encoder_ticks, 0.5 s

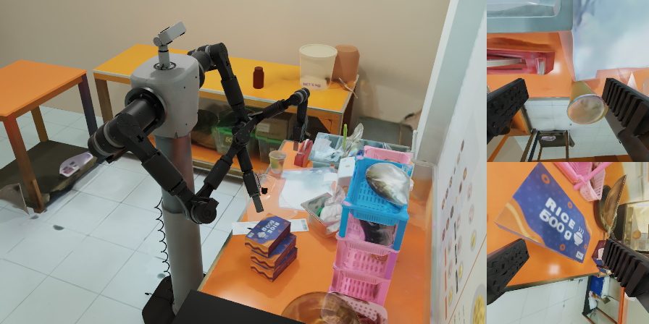R joints -51 92 31 -101 -17 130 19, 472 -197 219, 50 -51 -70, 16 -74 65, 80. L joints -110 -92 102 -108 -6 130 -15, 479 420 157, -3 -3 -100, -1 -100 3, 80. Camera 861 -1478 1359, -28 78 -56, 94 34 0
1473,3091,2404,896,1851,3525,2266,80,792,1004,3205,818,1983,3523,1881,80

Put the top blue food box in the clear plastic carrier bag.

1505,3100,2068,979,1782,3491,2316,80,792,1004,3205,818,1983,3523,1881,80
